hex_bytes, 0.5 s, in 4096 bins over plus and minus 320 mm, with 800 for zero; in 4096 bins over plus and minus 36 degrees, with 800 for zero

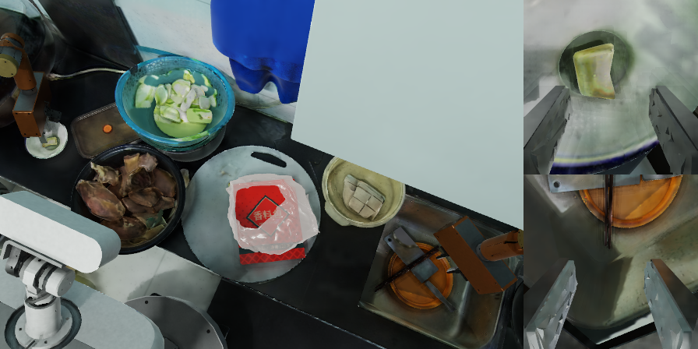R 442 976 87, -9 99 -6, 53 0 -85, 30. L -597 1017 440, -16 92 -37, 14 -35 -93, 35. Camera 1074, 0 95 30, 100 0 0

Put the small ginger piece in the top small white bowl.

800800800800800800A577BE8D05E1800802801986
